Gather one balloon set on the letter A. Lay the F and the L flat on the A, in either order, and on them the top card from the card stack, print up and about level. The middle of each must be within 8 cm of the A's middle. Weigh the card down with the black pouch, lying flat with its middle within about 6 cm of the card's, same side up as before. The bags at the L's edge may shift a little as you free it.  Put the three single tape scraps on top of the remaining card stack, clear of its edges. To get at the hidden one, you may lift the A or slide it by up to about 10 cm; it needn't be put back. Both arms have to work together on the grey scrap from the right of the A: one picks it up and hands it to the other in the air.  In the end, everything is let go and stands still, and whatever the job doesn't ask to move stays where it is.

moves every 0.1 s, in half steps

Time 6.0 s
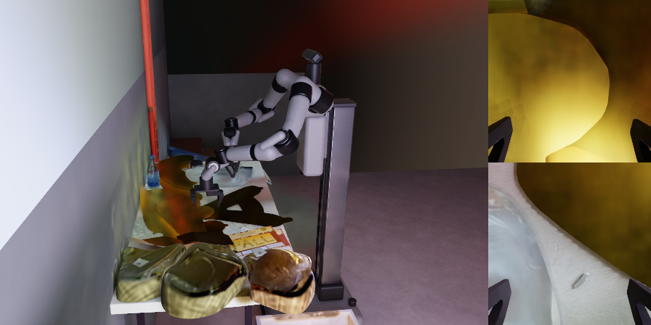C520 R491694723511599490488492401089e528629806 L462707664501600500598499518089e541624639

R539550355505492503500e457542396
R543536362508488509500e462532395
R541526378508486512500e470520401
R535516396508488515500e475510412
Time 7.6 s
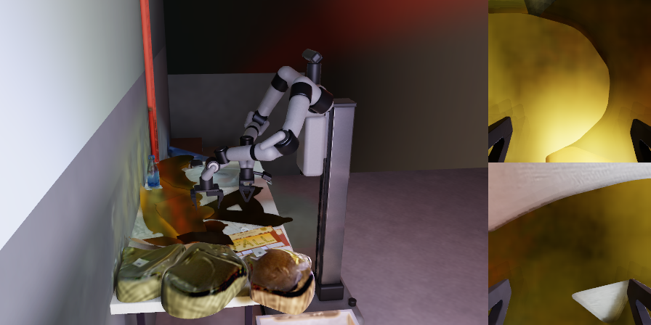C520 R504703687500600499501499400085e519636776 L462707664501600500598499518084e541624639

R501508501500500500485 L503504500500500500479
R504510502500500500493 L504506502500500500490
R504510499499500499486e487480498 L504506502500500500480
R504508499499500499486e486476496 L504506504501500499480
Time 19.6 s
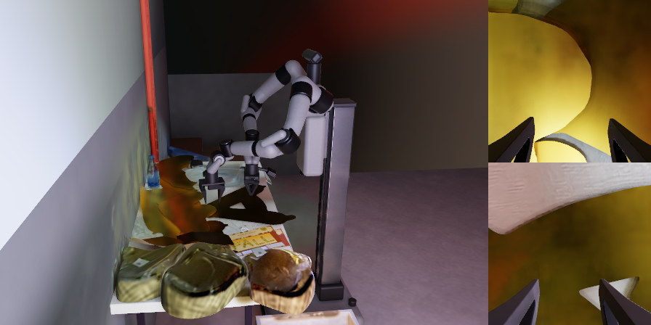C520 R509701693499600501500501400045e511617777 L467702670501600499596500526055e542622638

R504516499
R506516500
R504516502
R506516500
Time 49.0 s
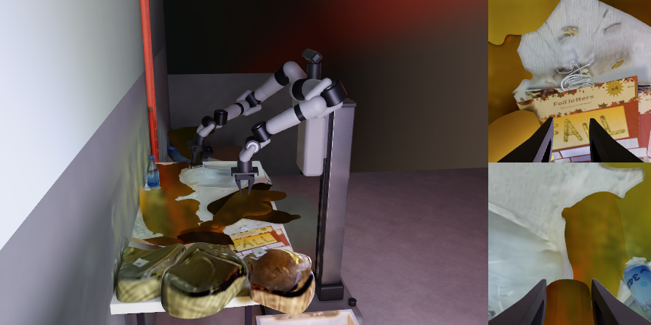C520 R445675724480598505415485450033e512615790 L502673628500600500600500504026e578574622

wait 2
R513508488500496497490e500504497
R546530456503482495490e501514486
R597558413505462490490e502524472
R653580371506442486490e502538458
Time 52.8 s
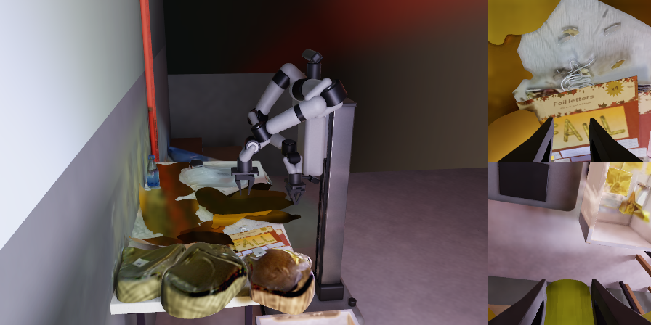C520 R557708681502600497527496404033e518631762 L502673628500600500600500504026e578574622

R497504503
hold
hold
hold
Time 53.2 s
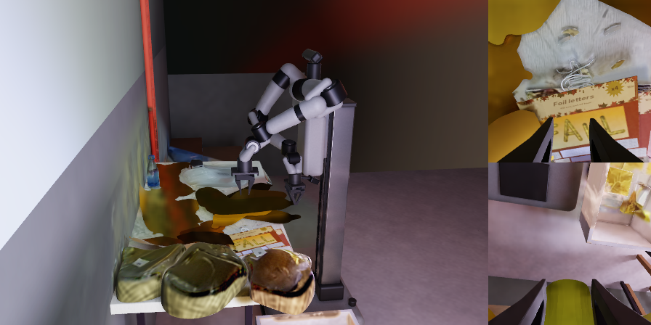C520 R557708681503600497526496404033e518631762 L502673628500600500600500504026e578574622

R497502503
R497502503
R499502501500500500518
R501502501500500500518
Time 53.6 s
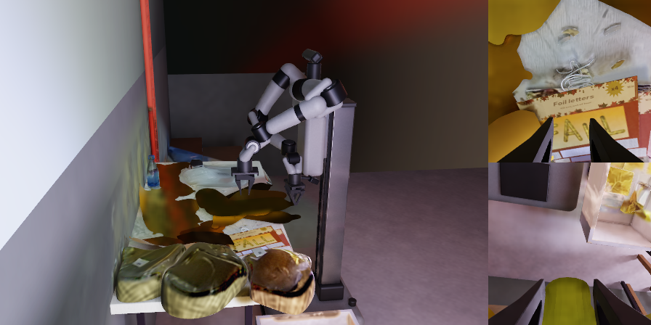C520 R557708681503600497526497404042e517631762 L502673628500600500600500504026e578574622

R500502503500500500514
hold
hold
hold
hold
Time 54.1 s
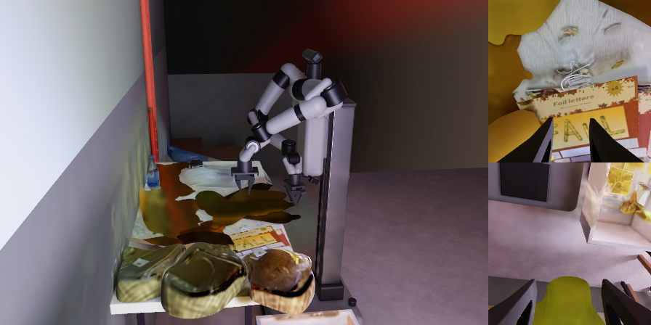C520 R557708681503600497526497404049e517631762 L502673628500600500600500504026e578574622

R499458499500500500521
R499418499500500500521
R500396497500500500532
R494402500501500501522
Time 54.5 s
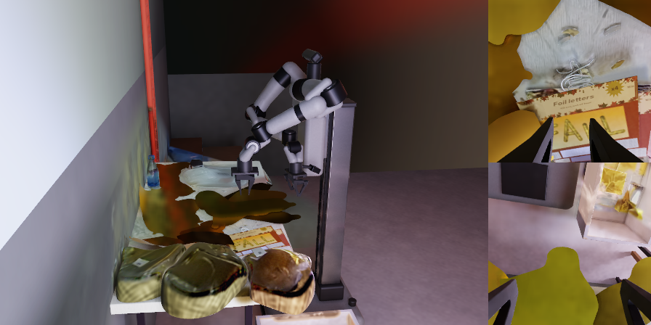C520 R558693681503600496527495404083e514626762 L502673628500600500600500504026e578574622

R493446507504500502512e482458495
R493484504e489472494
R491502502
hold
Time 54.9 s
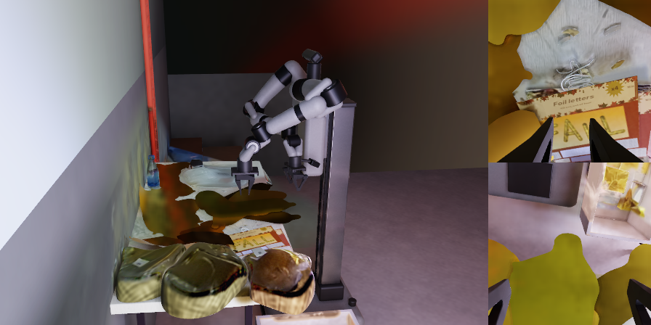C520 R556688682502600498527497404089e512621762 L502673628500600500600500504026e578574622

hold
R493502498500504500500e501500504
R465506497501512499500e499502514
R422512494502524496500e498504528
R377520498503536497500e499504544
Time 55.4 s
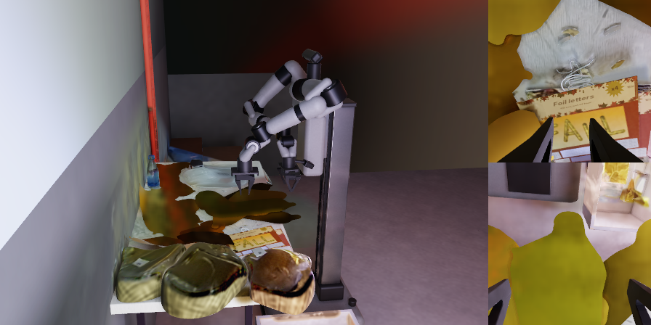C520 R546689680503600498515498401089e512621765 L502673628500600500600500504026e578574622

R346530517504546496500e501506555
R321534543507554493500e503506567
R295538574507562493500e506504575
R284540613507566493500e510500583
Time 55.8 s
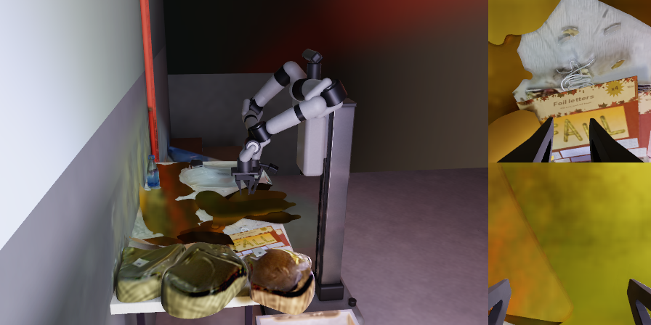C520 R507694689505600499476501403089e512621778 L502673628500600500600500504026e578574622

R282538655507570493500e514496587
R287530694507572496500e521492589
R302520726507572499500e524486589
R331508749504570502500e528482585
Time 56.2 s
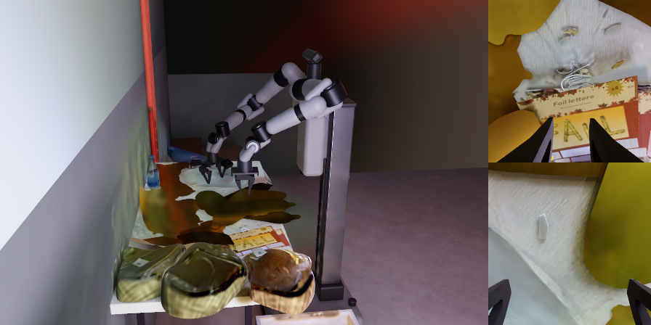C520 R463697727506600499431503428089e516618794 L502673628500600500600500504026e578574622

R357492760503566503500e530478581
R387476760503560506500e533474573
R416466745502554509500e531472564
R444460717502546509500e530474554
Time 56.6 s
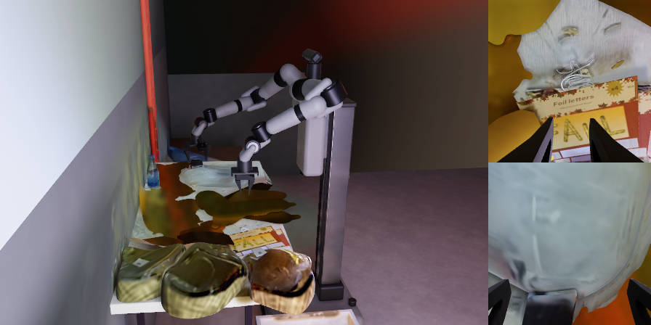C520 R439690778499600499407499463089e521613808 L502673628500600500600500504026e578574622

R463460678500536508500e526478541
R480468631501526507500e520484531
R494484578501514504500e513492518
R503498530e507500507
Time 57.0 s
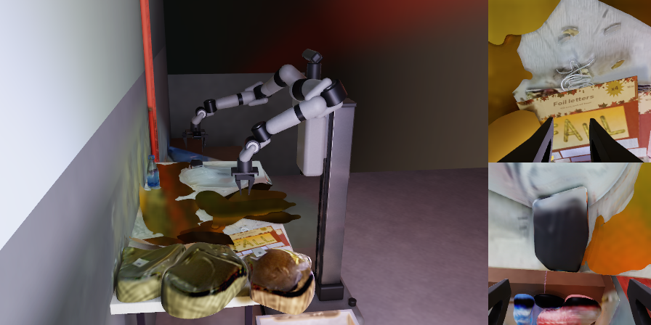C520 R434684801494600500402494479089e525609814 L502673628500600500600500504026e578574622

R503504503
R503504500
hold
hold
hold
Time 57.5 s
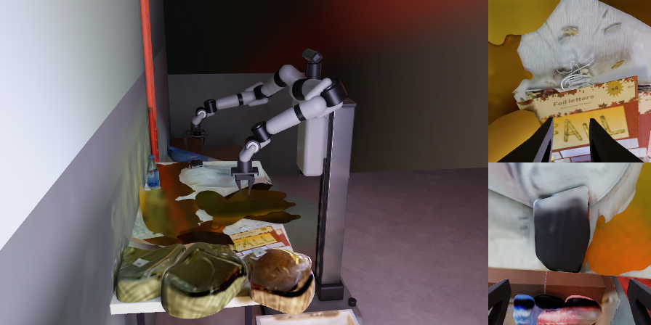C520 R435684802494600500402494479089e525610814 L502673628500600500600500504026e578574622

hold
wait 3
L501502501e500500500
L503510503501502499500e500504500
L505520509503508497500e496512498
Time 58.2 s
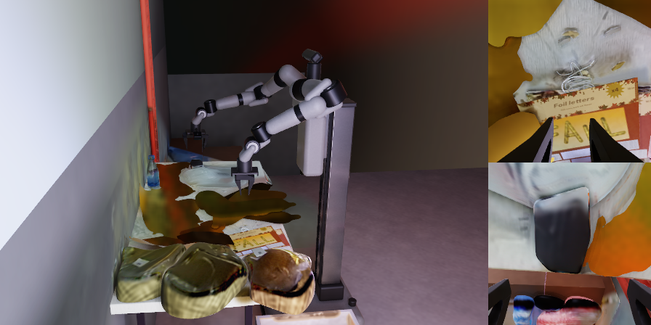C520 R435684802494600499402494479089e525610814 L502674629501600501600499503026e578575621

L511534515503514495500e493520498
L513540515503518492500e489524499
L517548522503524489500e482528500
L520554528499530487500e474528504
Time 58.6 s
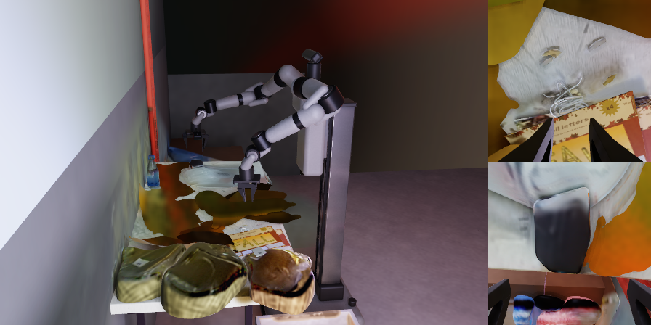C520 R435684802494600499402494479089e525610814 L507684633508600502599492489026e575580621

L524554532497538484500e466526507
L525552531494544481500e460522509
L530550519488550481500e455518513
L539550505483554478500e451512517
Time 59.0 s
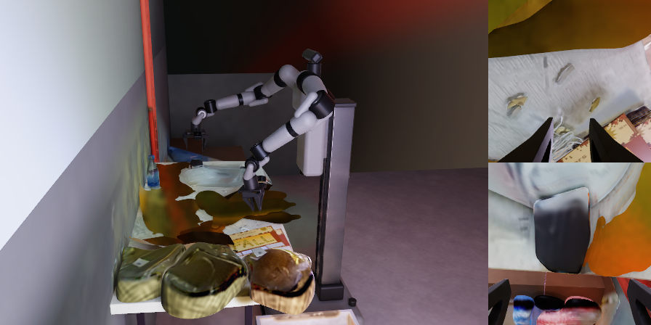C520 R435684802494600499402494479089e525610814 L516697638523597492588476459026e567585623

L542542487477558475500e446506521
L535528464473560473500e445500525
L527514443469560474500e447494528
L517498423465560475500e452488530
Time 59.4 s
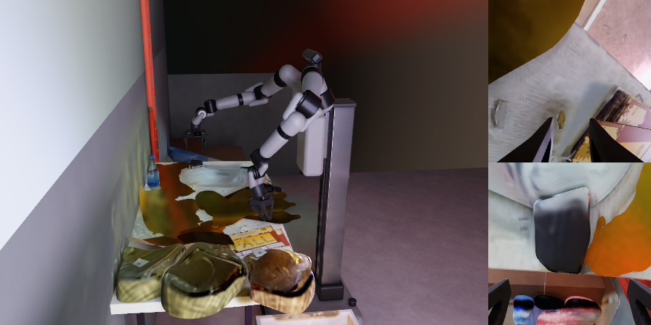C520 R435684801494600499402494479089e525610814 L526703630532587462557451434026e557585628

L506484411463556477500e457484530
L492470405461550481500e462480529
L484460407464544484500e469480528
L482458420468536486500e475482523
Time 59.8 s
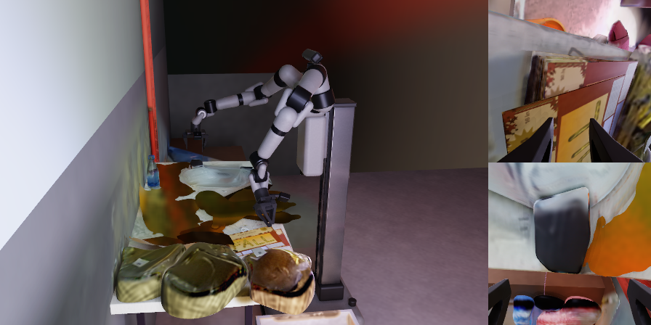C520 R435684801494600499402494479089e525610814 L527698612526570433525428435026e550582633

L479462438475526490500e481486517
L485474462483516493500e488492511
L493486480492506497500e494496505
L499494490
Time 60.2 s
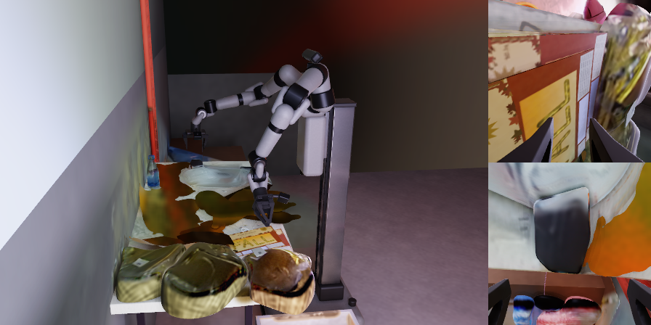C520 R435684801494600499402494479089e525610814 L524694606521563425517422440026e548580635

L503496492
L502498493
L502498493
L502498493
L503498495
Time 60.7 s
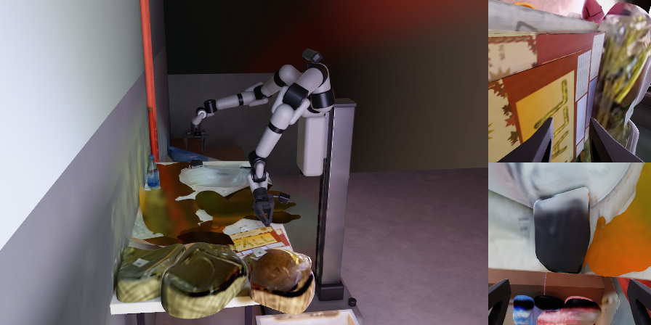C520 R435684801494600499402494479089e525610814 L524694605521562425517422440026e548580636

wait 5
L500504500
L501510499
L500514500
L500512503e512516486
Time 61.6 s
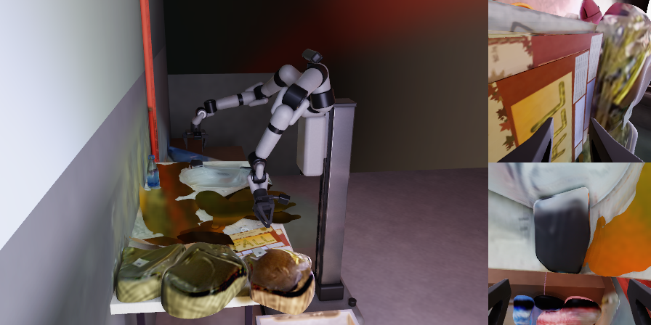C520 R435684801494600499402494479089e525610814 L524695604522561424516421441026e548581635

L498512504e515518484
L505514503
L513518499
L506514500
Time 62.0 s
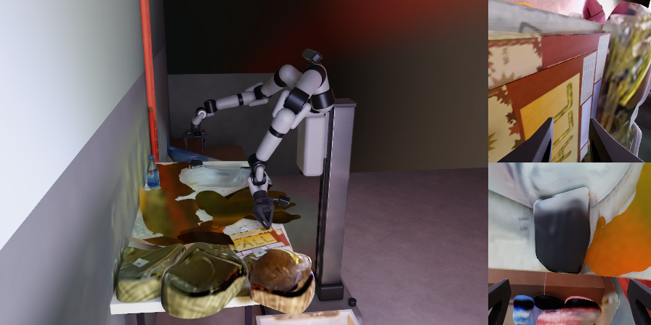C520 R435684801494600499402494479089e525610814 L525697604522561424516421441026e549584634

L500510500
L497512500
L499516501
L497514503
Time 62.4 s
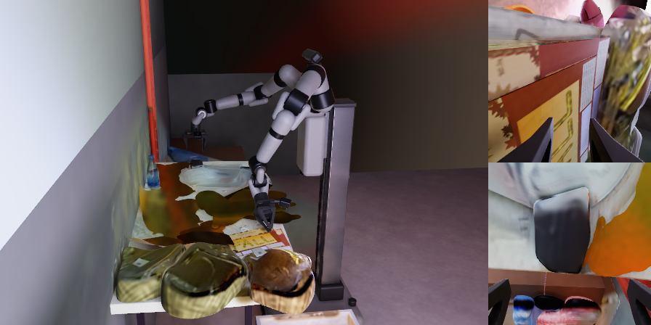C520 R435684801494600499402494479089e525610814 L526698603523560423515420442026e548585634

L494514505e505514493
L494516505e505514493
L501516504
L508512500
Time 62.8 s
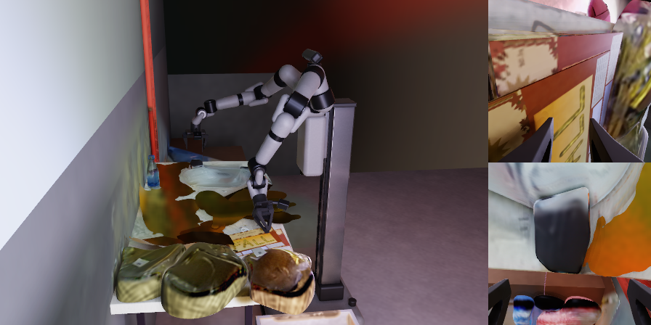C520 R435684801494600499402494479089e525610814 L524701605521562424516421440026e548587633

L503510500
L499510499
L497510500
L497512503
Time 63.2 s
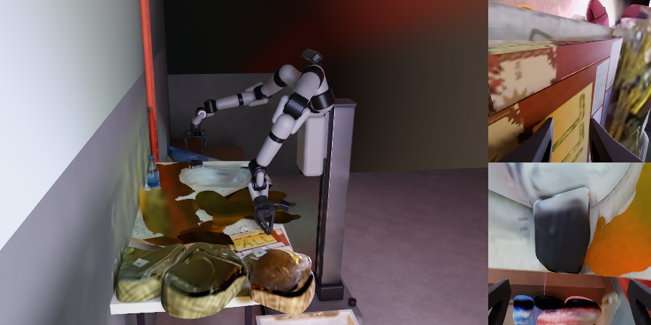C520 R435684801494600499402494479089e525610814 L525702603522561424515421441026e548588633

L496512504
L500500500500500500500
L500500500
L499500501
hold
L497506505
L495510507
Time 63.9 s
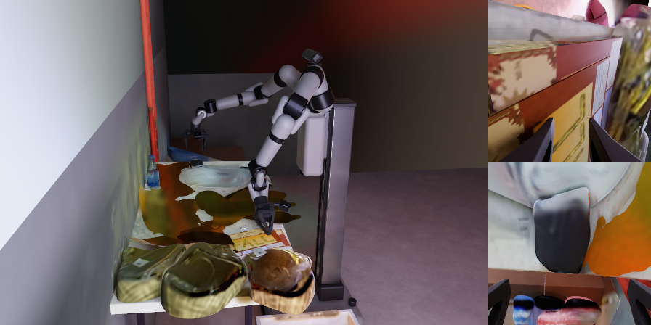C520 R435684801494600499402494479089e525610814 L525702603522560423515420442025e548589633

L501510516
L509510525
L517510533
L523510544
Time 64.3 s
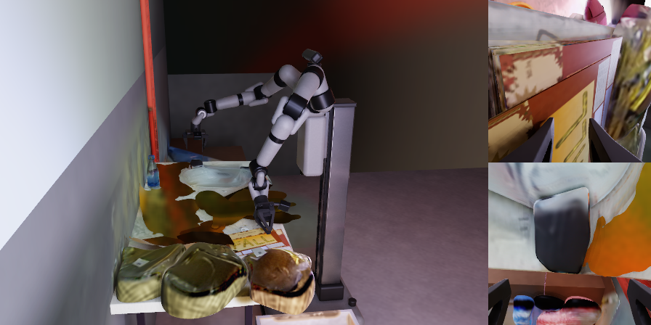C520 R435684801494600499402494479089e525610814 L526702606521559422515419443025e548589633

L529510544
L530510543
L522494534
L516480526506498497500
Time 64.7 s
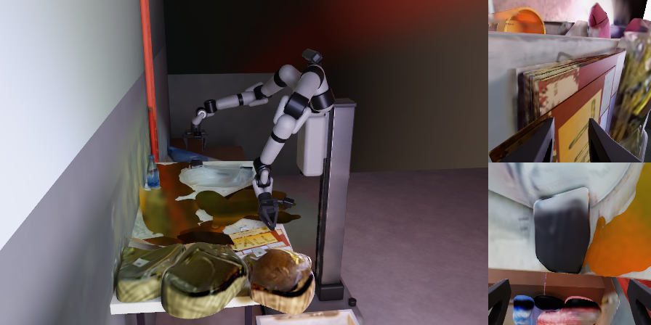C520 R435684801494600499402494479089e525610814 L530701613521560423515420442025e549588633

L505474536499498499500
L495470545489498499500
L494480562486500499500
L491488565487502498500
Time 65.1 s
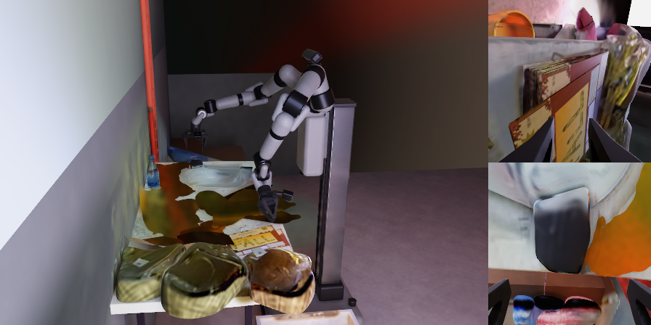C520 R435684801494600499402494479089e525610814 L529695620523552418513415449025e547586634

L494494556490500498500
L497498535
L498500531497500500500e475500520
L497498530494498500500e472498525
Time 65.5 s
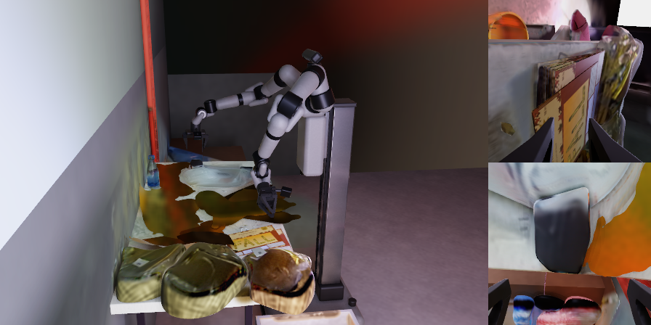C520 R435684801494600499402494479089e525610814 L530695627524548416512412454025e543588637

L491496529
L489494521496500501500
L495494518
L496498520499500501500e479496522
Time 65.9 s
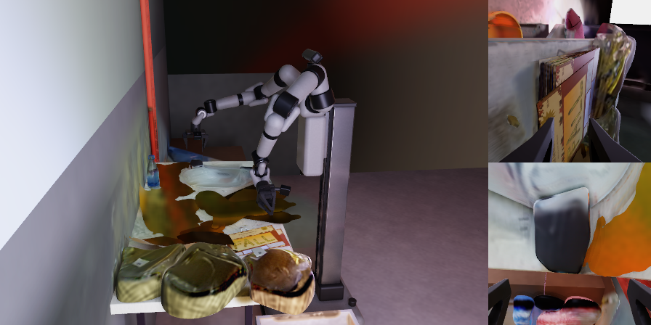C520 R435684801494600499402494479089e525610814 L529693630524544414510410457025e540588640

L498498518499498501500e476496524
L493500519499500501500
L491500516498498504500
L498502513
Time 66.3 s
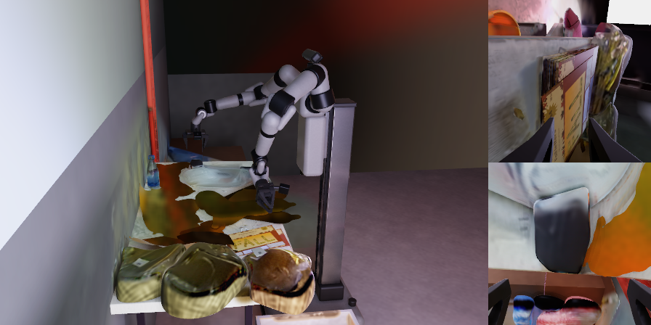C520 R435684801494600499402494479089e525610814 L528693633524543413511410459025e537588643

L500502508
L500502506e491496511
L500502506e491496511
L496502504
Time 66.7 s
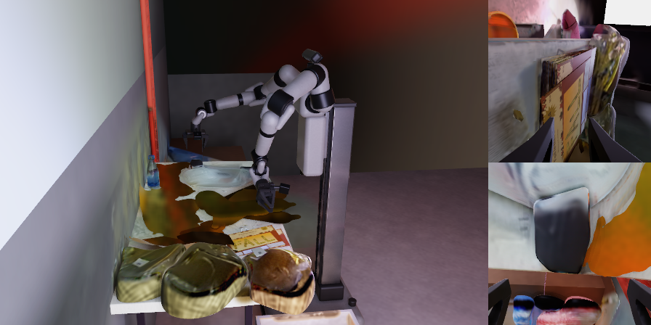C520 R435684801494600499402494479089e525610814 L528692633524542412510409460025e536588644

L496502504
hold
hold
hold
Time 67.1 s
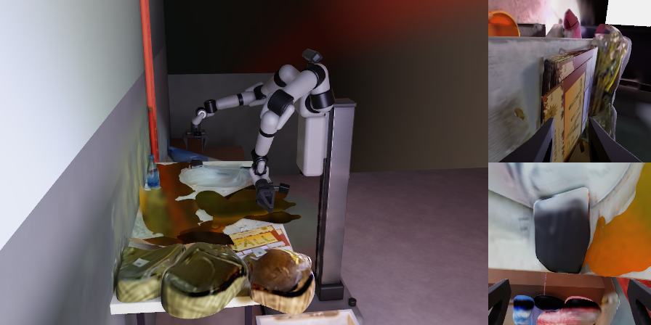C520 R435684801494600499402494479089e525610814 L528693634524543413511410459025e536588644

hold
hold
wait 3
L494524484
L487544471
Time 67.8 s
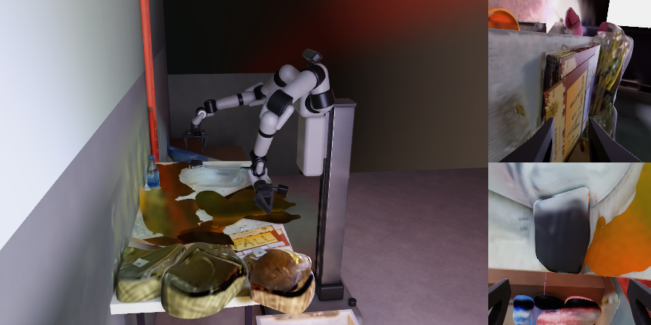C520 R435684801494600499402494479089e525610814 L526695631525543413513410460025e535589645

L494544473
L501536483502504496500
L497530484
L498524480
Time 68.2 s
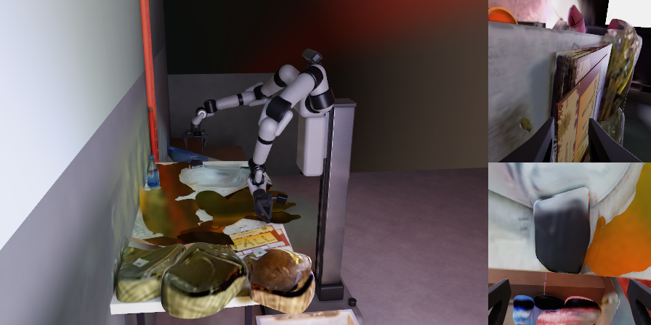C520 R435684801494600499402494479089e525610814 L526701626525542413513409460025e534594645

L501520486
L502516490
L503512492
L505508493
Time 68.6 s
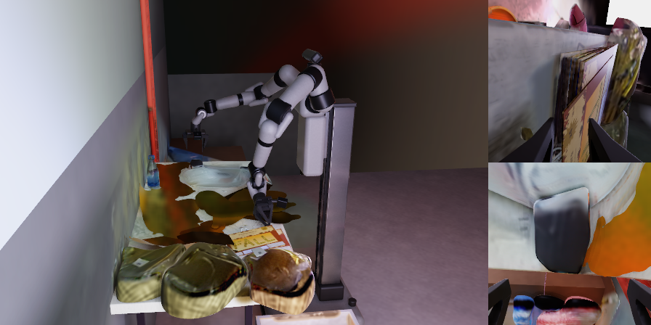C520 R435684801494600499402494479089e525610814 L526704624524542413513409460025e534596645

L505508490
L506508489
L508508488
L508506490
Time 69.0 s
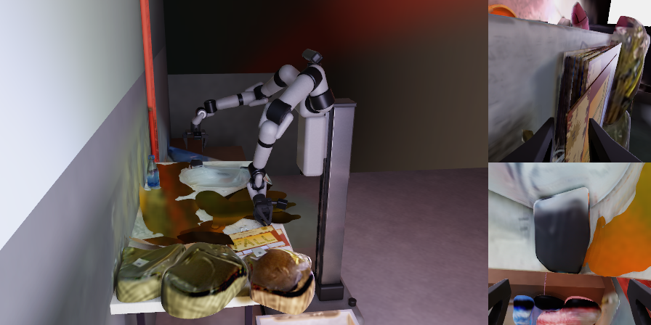C520 R435684801494600499402494479089e525610814 L525705622524543413513410459025e534596645

L506504495500502497474
L507502496500502497474
L507502496500502497488
L507502496
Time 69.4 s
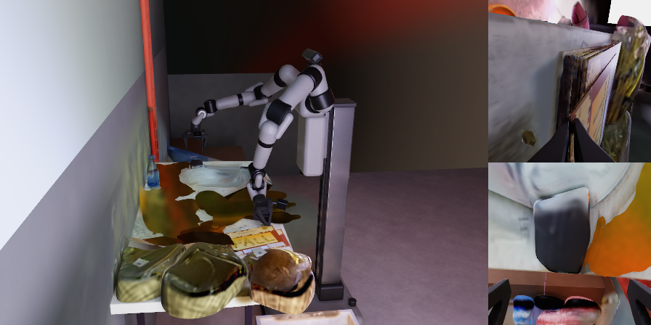C520 R435684801494600499402494479089e525610814 L525705622524543413513410459004e534596645

L507502496
L507502499
L506502500
L504502499
L504502499
hold
L516478526
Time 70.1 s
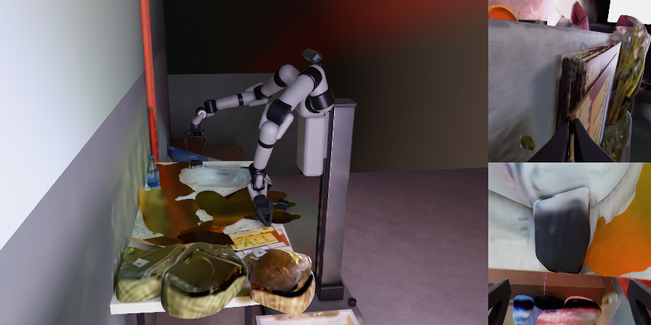C520 R435684801494600499402494479089e525610814 L527705622523543413511410459004e535596644

L525456552
L517428552
L494410529
L489398515494496505497
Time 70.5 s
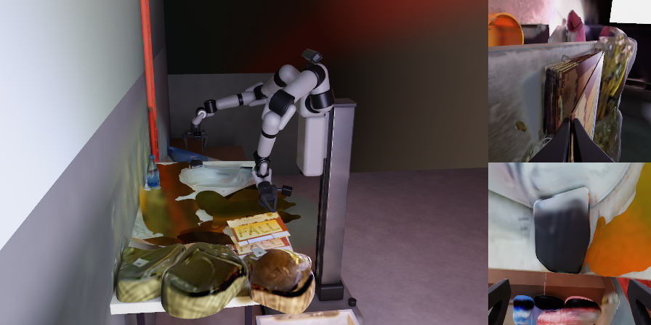C520 R435684801494600499402494479089e525610814 L531692632524544413510410457003e537586643

L495398518494498503498
L494436511
L493474498
L497492494
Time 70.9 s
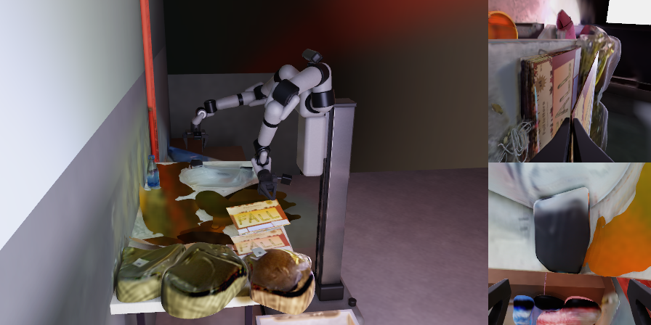C520 R435684801494600499402494479089e525610814 L530683634523544413511410458002e540578643

L497494497
L497494497
L497494497
L497494497
